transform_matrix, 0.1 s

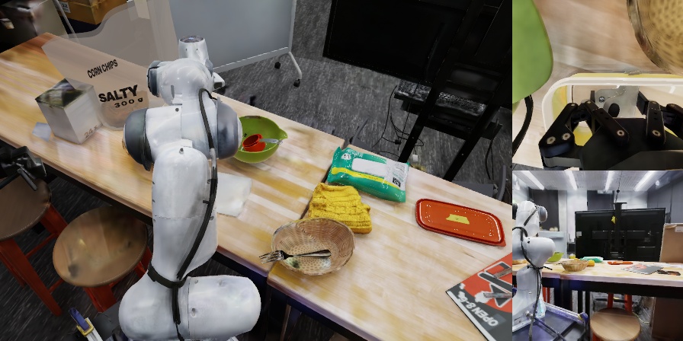R 440 562 10, 0 0 -100, -55 84 0, 67. Camera -107 -268 828, 49 49 -72, 72 -69 2
matrix: -0.835 -0.550 0.001 0.440 -0.550 0.835 0.001 0.562 -0.001 0.000 -1.000 0.010; gripper: 0.067

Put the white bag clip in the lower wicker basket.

matrix: -0.835 -0.550 -0.004 0.441 -0.550 0.835 -0.007 0.562 0.008 -0.003 -1.000 0.019; gripper: 0.027
